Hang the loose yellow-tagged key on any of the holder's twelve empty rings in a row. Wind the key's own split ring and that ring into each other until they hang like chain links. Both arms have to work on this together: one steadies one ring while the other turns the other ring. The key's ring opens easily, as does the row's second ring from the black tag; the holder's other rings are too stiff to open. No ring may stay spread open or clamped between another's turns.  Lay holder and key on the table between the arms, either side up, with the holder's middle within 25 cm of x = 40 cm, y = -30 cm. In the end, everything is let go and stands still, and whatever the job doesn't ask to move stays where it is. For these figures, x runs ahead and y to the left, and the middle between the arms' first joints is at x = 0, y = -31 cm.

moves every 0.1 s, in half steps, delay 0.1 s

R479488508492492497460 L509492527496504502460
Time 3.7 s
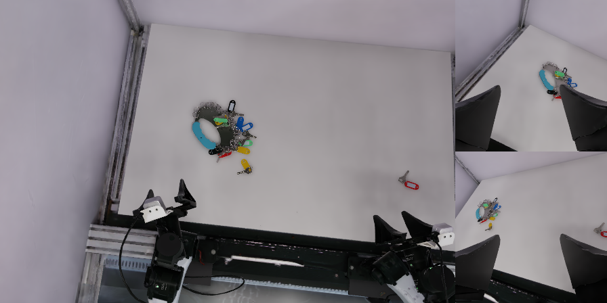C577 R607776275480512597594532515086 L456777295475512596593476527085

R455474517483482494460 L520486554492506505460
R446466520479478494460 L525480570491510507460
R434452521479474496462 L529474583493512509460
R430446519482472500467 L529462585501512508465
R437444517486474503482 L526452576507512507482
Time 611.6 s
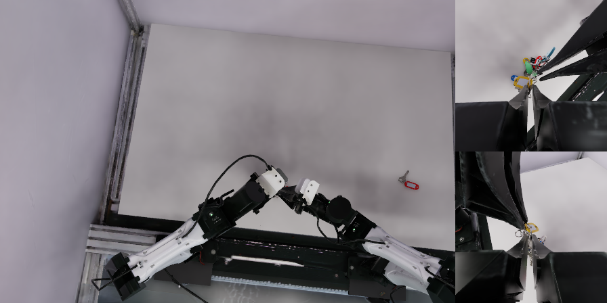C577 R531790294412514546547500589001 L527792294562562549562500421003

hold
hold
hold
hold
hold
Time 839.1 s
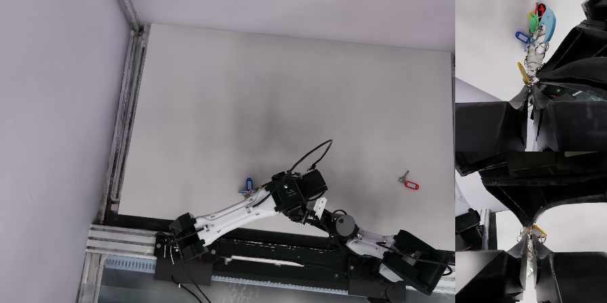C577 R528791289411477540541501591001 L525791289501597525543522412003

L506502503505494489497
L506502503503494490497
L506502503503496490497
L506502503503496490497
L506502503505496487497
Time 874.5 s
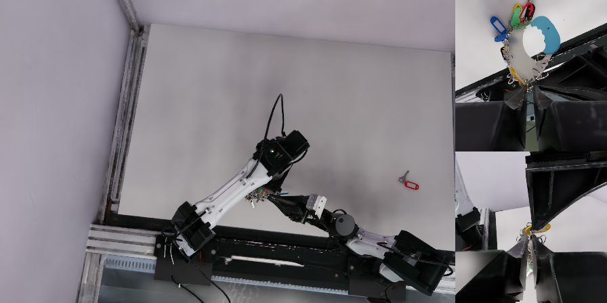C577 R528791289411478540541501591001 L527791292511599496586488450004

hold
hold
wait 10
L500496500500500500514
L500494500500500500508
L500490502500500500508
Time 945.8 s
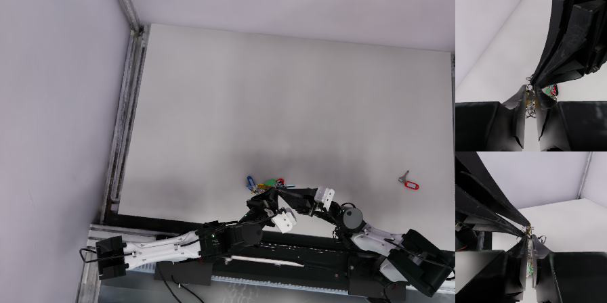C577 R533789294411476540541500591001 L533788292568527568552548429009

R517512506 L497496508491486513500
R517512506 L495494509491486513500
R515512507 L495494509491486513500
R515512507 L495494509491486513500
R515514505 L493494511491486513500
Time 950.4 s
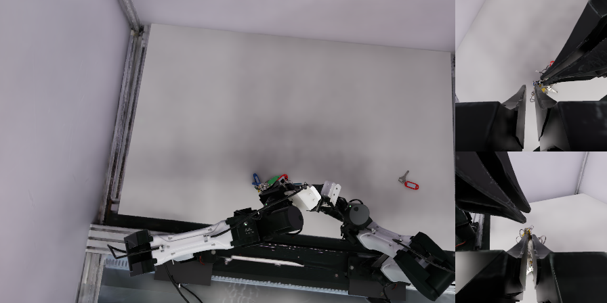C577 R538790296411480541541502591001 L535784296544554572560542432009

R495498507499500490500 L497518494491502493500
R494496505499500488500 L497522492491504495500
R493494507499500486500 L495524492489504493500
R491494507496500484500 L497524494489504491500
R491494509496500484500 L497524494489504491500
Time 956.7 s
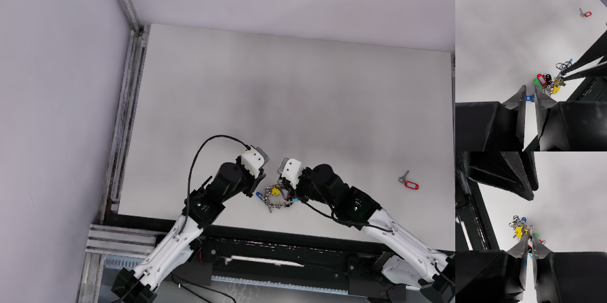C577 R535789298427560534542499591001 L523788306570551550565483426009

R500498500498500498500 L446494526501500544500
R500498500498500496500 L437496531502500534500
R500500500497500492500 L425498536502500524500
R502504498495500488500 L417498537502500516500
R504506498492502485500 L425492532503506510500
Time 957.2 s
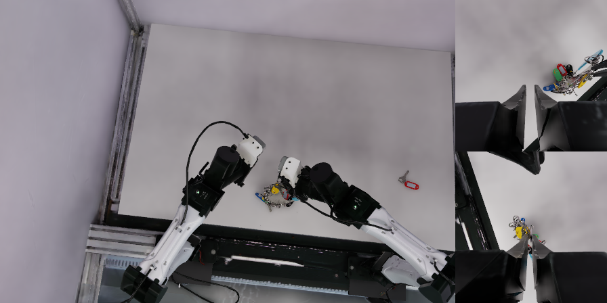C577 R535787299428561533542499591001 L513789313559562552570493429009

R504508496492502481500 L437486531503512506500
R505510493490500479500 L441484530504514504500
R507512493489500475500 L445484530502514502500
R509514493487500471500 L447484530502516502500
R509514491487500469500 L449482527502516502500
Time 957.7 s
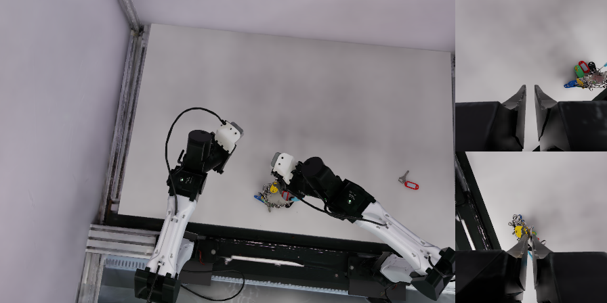C577 R533786300434569531542499591001 L498790323556564553572494431009

R511516489487500469500 L452482525504514502500
R517518486487500473500 L465482514504514500500
R520520484487502475500 L473482509504514500500
R520518484490502477500 L479482506502514500500
R517516486490500479500 L481482506502512500500
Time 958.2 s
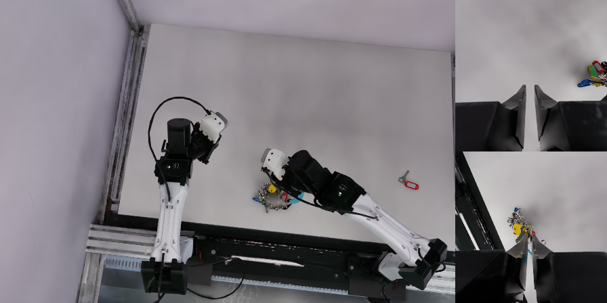C577 R532787300443577527542499591001 L489790329557563552571495429009

R515514486492500481500 L482484504500510500500
R515514488492500483500 L486484501500508500500
R517514486492500483500 L490482499500508500500
R515514486490500479500 L494482497502508500500
R513514489487500473500 L499484492500508498500
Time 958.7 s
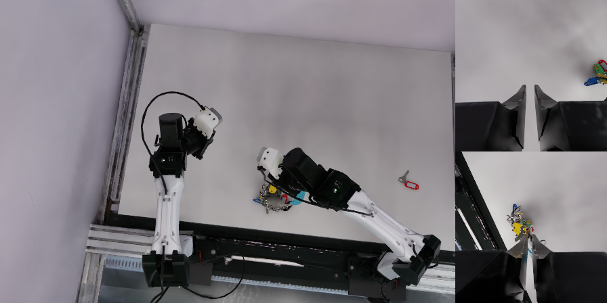C577 R532786300448581525542499591001 L486790331557564552570495429009

R513516489485500467500 L501484492500506498500
R517518486484500463500 L503484492500506498500
R524522481482500462500 L501484492
R530520477482500462500 L501486492
R532520475482500462500 L499492494
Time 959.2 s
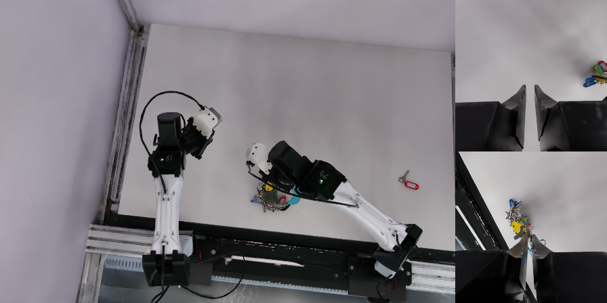C577 R529786302458588521542498591001 L486788331559563551568496427009

R534518474482500462500 L501498494
R534518474482500464500
R536520474482500466500
R539520472483500468500
R539518472485500469500
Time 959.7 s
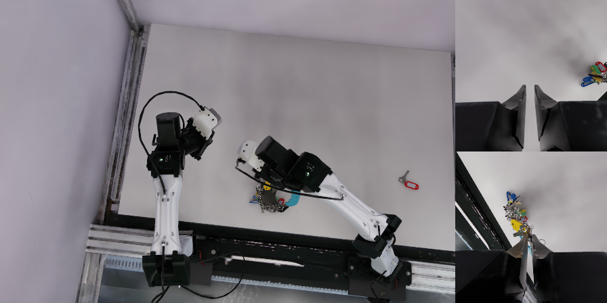C577 R528787303469594517541497591001 L486788330559563550567495426009

R537514472487500473500
R535512472488500477500
R536512474488500479500
R534512476490500481500
R532512479490500483500
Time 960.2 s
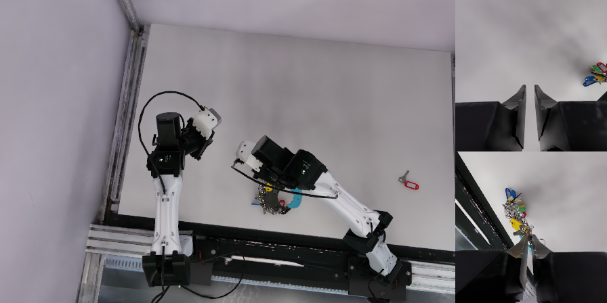C577 R529787302474595514541497591001 L486788330559563550567495426009

R528512481492500485500
R520510484493500489500
R513510489495500492500
R507508493495500494500
R504506498
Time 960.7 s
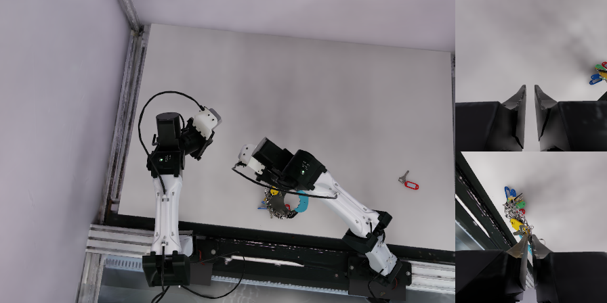C577 R533788300480597511541498591001 L486788330559563550567495426009

hold
hold
R496496502
R494494505
R496494504
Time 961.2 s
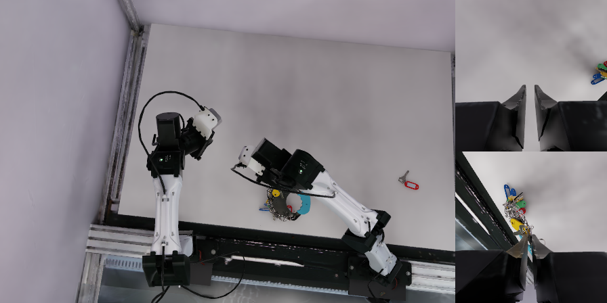C577 R533789299482598510541499591001 L486788330559563550567495426009

R496496502
hold
hold
hold
R498500500502500502500
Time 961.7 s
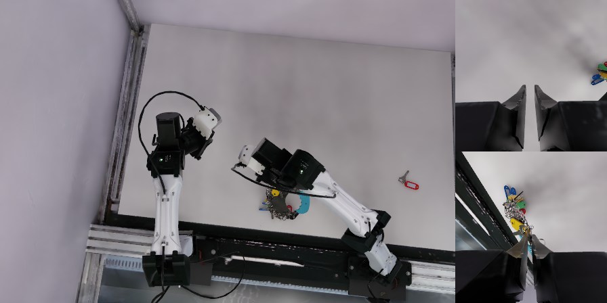C577 R533788299481598510541498591001 L486788330559563550567495426009

hold
R500498500503500506500
R502490500505500510500
R502482498507500513500
R500474500510500517500
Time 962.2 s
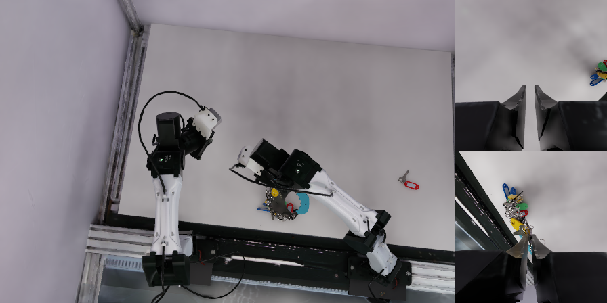C577 R533792299482598510541498591001 L486788330559563550567495426009

R498474502510500521500
R496480502510500521500
R494484503509500525500
R490484503511500527500
R489482507511500531500
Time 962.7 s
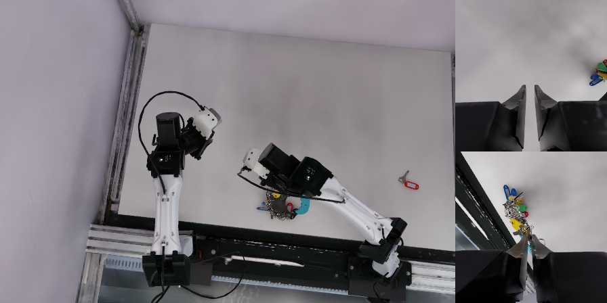C577 R535791297474595514541497591001 L486788330559563550567495426009

R489480509513500533500
R487478513514500537500
R488480515516500539500
R484478516516500541500
R482478518518498542500
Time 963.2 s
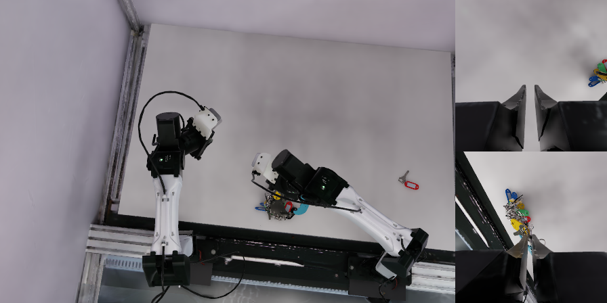C577 R537791296461590520541498591001 L486788330559563550567495426009

R478476518519498544500
R478476520521498544500
R478474520521498546500
R476474523521498546500
R476474523521500546500
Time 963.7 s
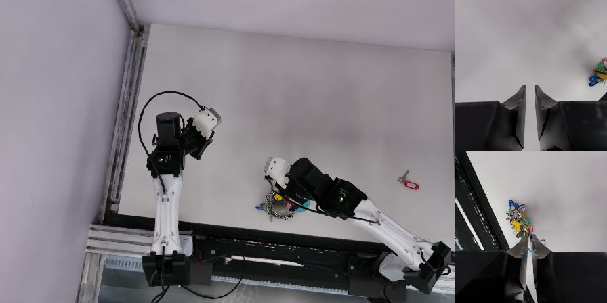C577 R538792295444579526541499591001 L486788330559563550567495426009

R476472523521500546500
R476472523521500546500
R478472522521500546500
R478472522521500546500
R478470522521500546500
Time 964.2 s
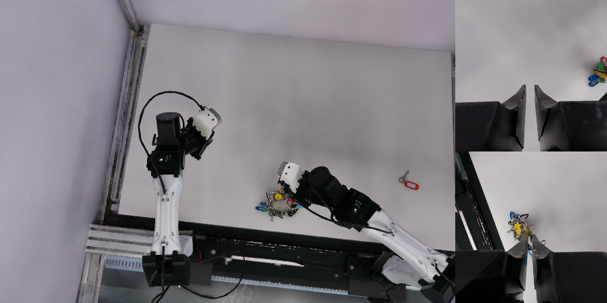C577 R538792295431565531541500591001 L486788330559563550568495426009

R480474524520500542500
R483474526522500540500
R485476526522502538500
R487478526522502536500
R489480525519502532500
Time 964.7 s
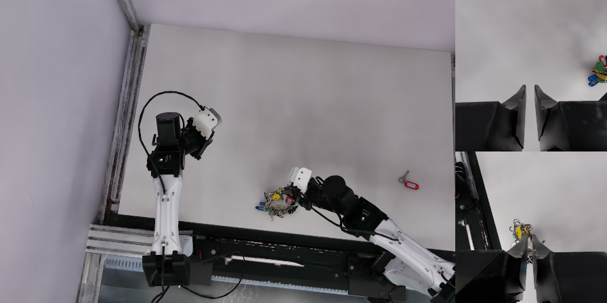C577 R537791294418545535540502591001 L486788330559563550568495426009

R491482525519502530500
R493482525517502528500
R496484523517502526500
R498484522516504522500
R498486520516504520500
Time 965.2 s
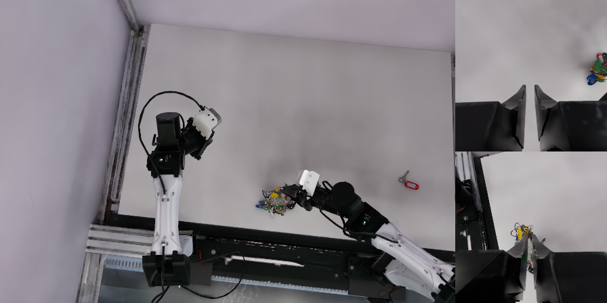C577 R537791294413532537540503592001 L486788330559563550568495426009

R498486520514504517500
R498488520512504515500
R500488520511504511500
R500488518509502511500
R500488518509502509500
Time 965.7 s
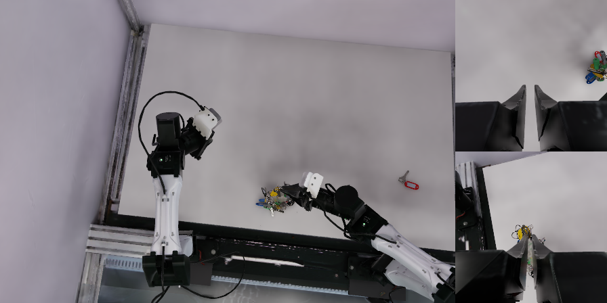C577 R536791295411525539540502591001 L486788330559563550568495426009

R500488516507502507500
R497488514507502505500
R495490509506500503500
R495492507504500504500
R496492504
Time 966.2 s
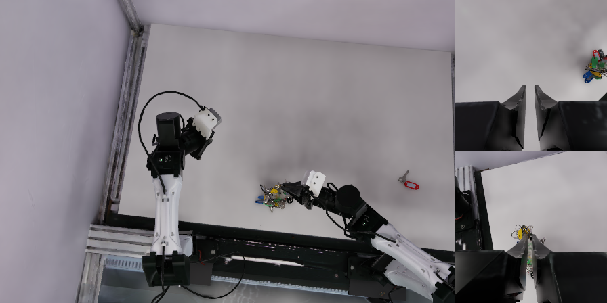C577 R537790297411522540541501591001 L486788330559563550568495426009

R496494502
hold
hold
hold
L513500493495498507500
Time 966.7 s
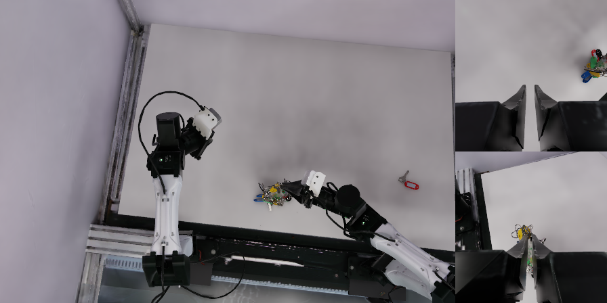C577 R536789297411521541541500591001 L486788330559563550568495426009

L529500485491498513500
L540500478488496517500
L542494476486494522500
L534488478486488524500
L530482481486486524500
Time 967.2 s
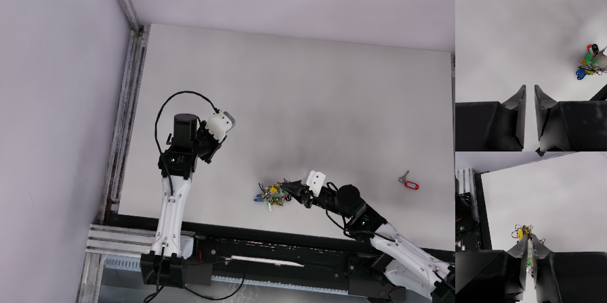C577 R536789297411521541541500591001 L494789326554572545567497426009

L528486481484486524500
L528494481482486524500
L528502483481484526500
L528504481481484526500
L528500481481484526500
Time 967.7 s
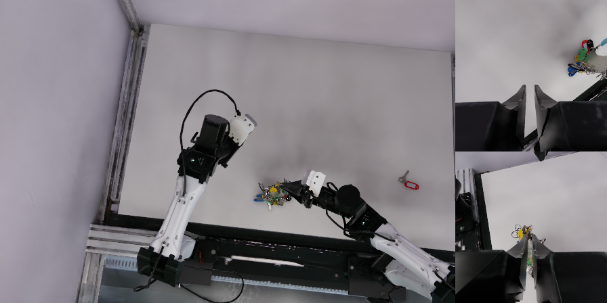C577 R536789297411521541541500591001 L502788321542582540569500428009

L526498481483484526500
L528496481483486528500
L528500479483486528500
L528500479483486528500
L528500477483486528500
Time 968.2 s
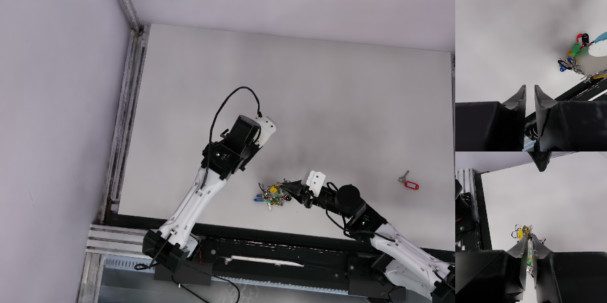C577 R536789297411521541541500591001 L510787317530589534571503430009

L526500475483486528496
L528498475483488528500
L525500473483488528492
L525500473483488530500
L525500471483488530500
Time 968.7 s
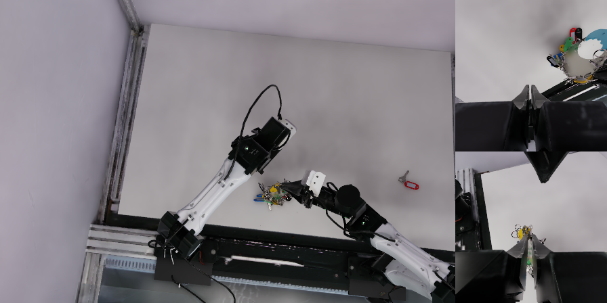C577 R536789297411521541541500591001 L520787312516596525573506432000

L525500471483488530500
L513504474487490526500
L502506480492492519500
L494508483495492515500
L497504486497494510500
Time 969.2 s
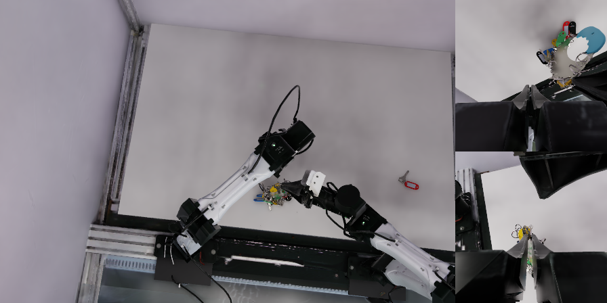C577 R536789297411521541542500591001 L526788308506598519574508434000

L501506488499496510500
L505510487499498508500
L505512489499498508500
L507514491499498508500
L507516493499498510500
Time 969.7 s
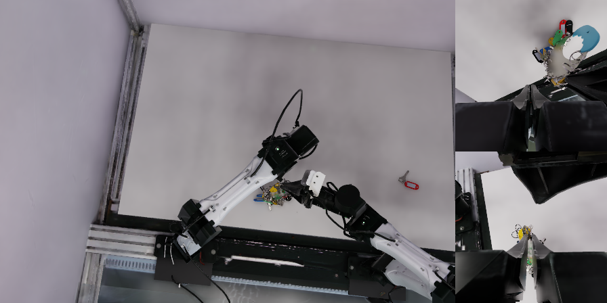C577 R536789297411521541542501591001 L527788306505598519575509435000

L507520493499498510500
L509522493499500510500
L509522493499500510500
L506520497499498508500
L506522497499498508500
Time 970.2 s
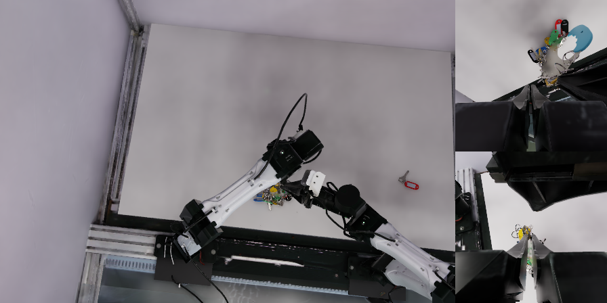C577 R536789297411521541542501591001 L530789303505598519575509435000

L508522497499498508500
L506522497499500510500
L504518500499500510500
L498518504499500510500
L497516506501498508500
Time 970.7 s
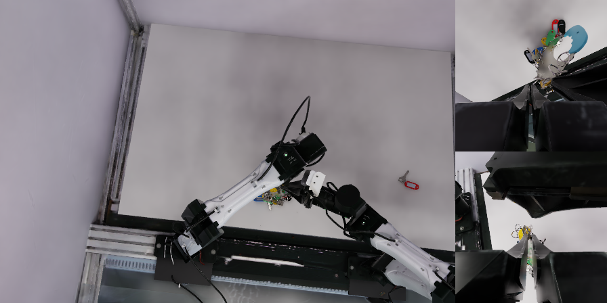C577 R536789297411521541542501591001 L531790302505598518575509435000

L497512506501498508500
L494512505501498508500
L494512505501500508500
L496508502499500506500
L496504500
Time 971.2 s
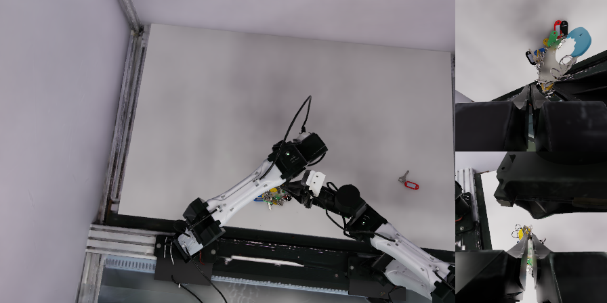C577 R536789297411521541542501591001 L531791303502598519576511435000

L496502498
L496498496
L496496496
L496496496
L498496496
L500496498
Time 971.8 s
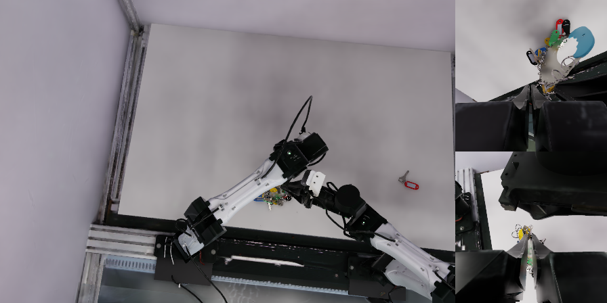C577 R536789297411521541542501591001 L531792303501598518575512435000

hold
hold
L502496500
L502496502
L502496502
L502496502
L502496502
L502496502
L502496502
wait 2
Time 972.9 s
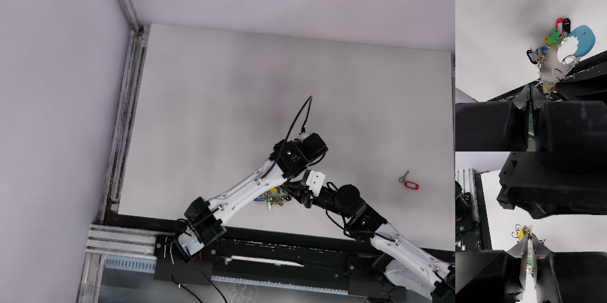C577 R536789297411521541542501591001 L531792303500598518575512435000

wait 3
L502500498
L502500496
L501498494
L503498494
L503498492
L503498492
L503498492
L503498494
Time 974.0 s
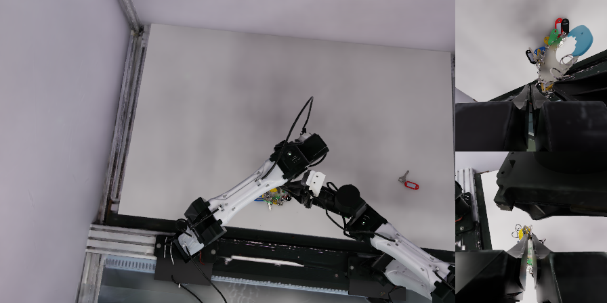C577 R536789297411521541542501591001 L531792303501598518575512435000

L503498494
L503498494
L503500494
L503500494
L504500496
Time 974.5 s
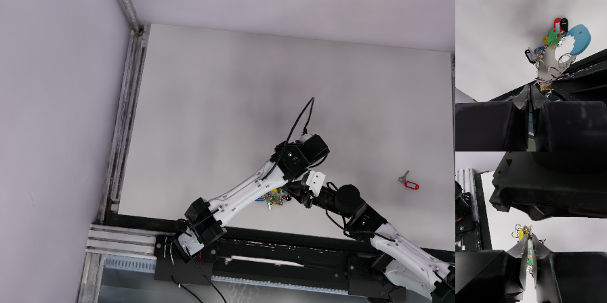C577 R536789297411521541542501591001 L532791302501598519575511434000

L506502495
L506502495
L506504495
L504504498
L504506498
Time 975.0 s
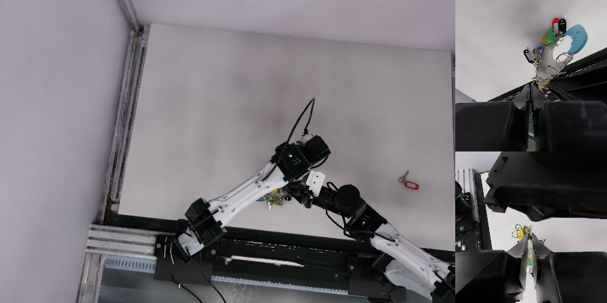C577 R536789297411521541542501591001 L532790302502598519575511435000

L504508498
L504508498
L506506497
L504504498
L504502500
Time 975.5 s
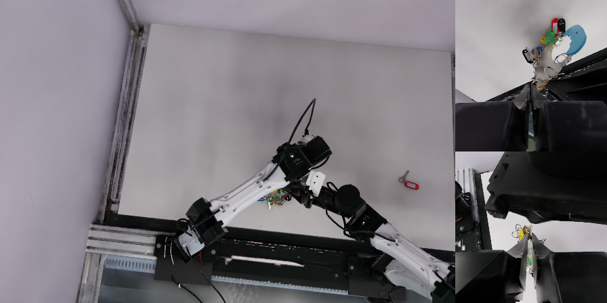C577 R536789297411521541542501591001 L533791301501598518575511435000

hold
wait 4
L502500500
hold
L502500498
hold
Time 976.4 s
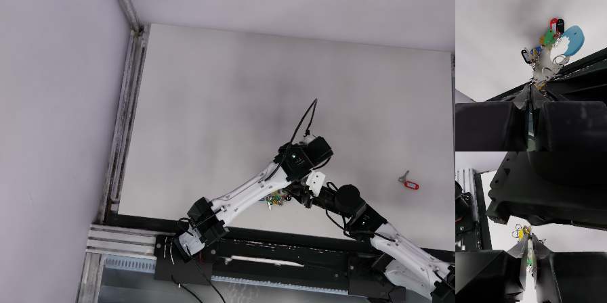C577 R536789297411521541542501591001 L534791301501598518575511435000

hold
L500500500
hold
L502500500
hold
L502500500
L502500500
hold
L502500500
hold
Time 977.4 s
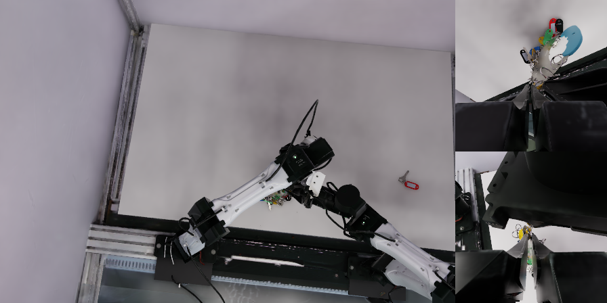C577 R536789297411521541542500591001 L534791300501598518575511435000

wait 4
L502500498
hold
L504500498
hold
hold
L504502498
L504502498
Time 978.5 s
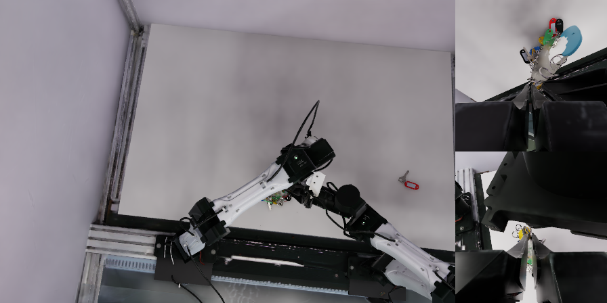C577 R536789297411521541542500591001 L534791300500598519575512435000

L504502498
L506502497
L506502497
L506502497
L506502497
L506500497
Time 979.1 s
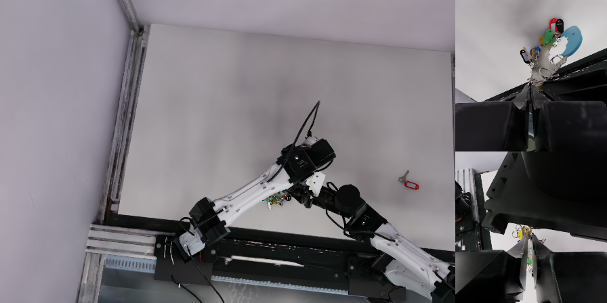C577 R536789297411521541542500591001 L534791300500598519575513435000

L506500497
L506500497
L506500497
L506500497
L506500497
L504500498
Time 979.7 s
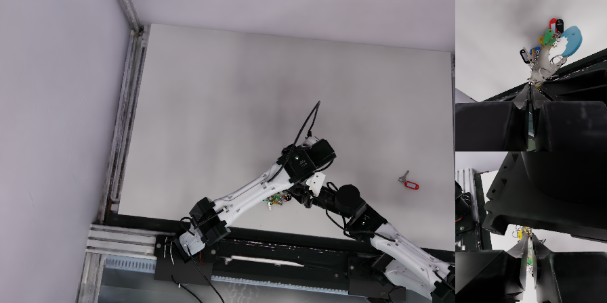C577 R536789297411521541542500591001 L534791300500598519575513436000

L506500497
L504500500
L504500500
L502496500498504496500
L500492502495506492500
L498488502491510489514
L496484504489512487506
L494480505486512485506
L496478502486512483500
L490482503491500489505
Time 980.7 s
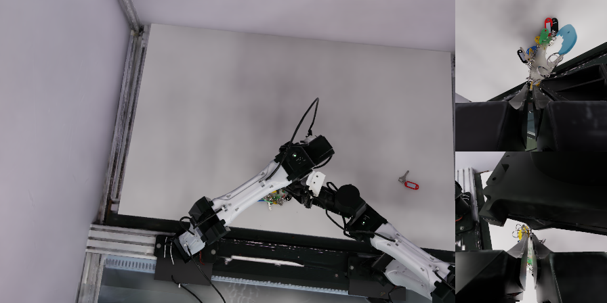C577 R536789297411521541542501591001 L536790299507599513573504432003

L484488506496486496505
L479488508502474502505
L479488508504466504500
L477490506505460506500
L474492505505458508500
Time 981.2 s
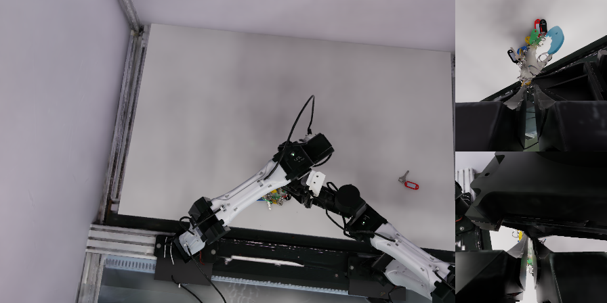C577 R536789297411521541542500591001 L538789298510599511579499438007

L470492505505456510500
L470492503505456512500
L472492503505456512500
L472494503505458512500
L472498503505458514500
